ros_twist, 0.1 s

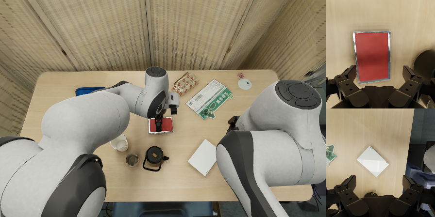R 320 -251 301, -4 0 -100, -100 -2 4, 85. L 507 -11 62, -19 1 -98, -98 1 19, 85. Camera 189 -24 895, 43 -1 -90, -5 -100 -1

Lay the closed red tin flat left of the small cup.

right_twist: {linear: {x: 0.000, y: 0.000, z: 0.000}, angular: {x: 0.00, y: 0.00, z: 0.00}}
right_gripper: {position: 0.085}
left_twist: {linear: {x: 0.021, y: -0.021, z: -0.002}, angular: {x: -0.01, y: 0.04, z: 0.09}}
left_gripper: {position: 0.085}
